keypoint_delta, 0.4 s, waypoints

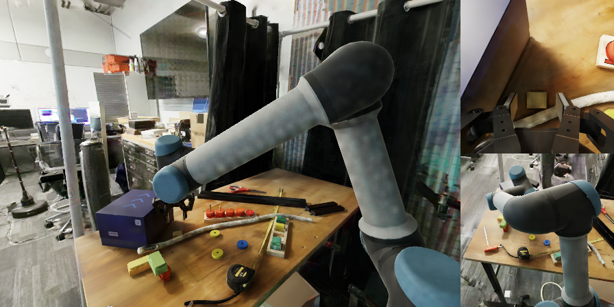R -195 385 651, -7 96 28, 97 -1 25, 47. Camera 461, 0 24 97, 100 1 0

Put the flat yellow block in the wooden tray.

R504556490500492519488493517
